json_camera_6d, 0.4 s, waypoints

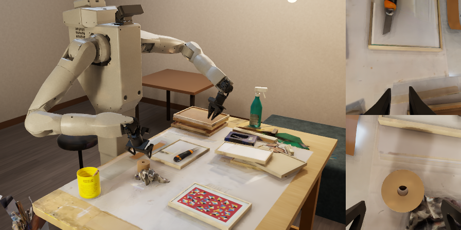R -157 202 1799, 19 72 66, 89 16 -43, 89. L 226 17 2113, -46 88 -4, -77 -38 50, 21. Camera 906, 0 -94 -34
{"right": {"position": [-0.157, 0.202, 1.799], "rotation": [0.423, -0.672, 0.608, 0.886, 0.163, -0.435], "gripper": 0.089}, "left": {"position": [0.226, 0.017, 2.113], "rotation": [-0.429, -0.268, -0.863, -0.775, -0.382, 0.504], "gripper": 0.021}}

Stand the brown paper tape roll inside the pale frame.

{"right": {"position": [-0.152, 0.260, 1.832], "rotation": [0.423, -0.669, 0.610, 0.885, 0.163, -0.435], "gripper": 0.090}, "left": {"position": [0.226, 0.017, 2.113], "rotation": [-0.429, -0.268, -0.863, -0.775, -0.382, 0.504], "gripper": 0.022}}
